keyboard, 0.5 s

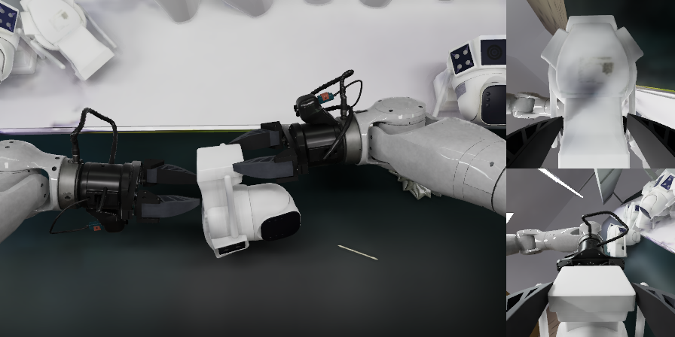R -23 656 227, -99 -2 -15, -12 71 69, 76. L -97 685 186, 98 19 -1, -12 70 71, 76. Camera 836, 0 95 31, 100 0 0

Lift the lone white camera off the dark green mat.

R> x41 L> d19 f4
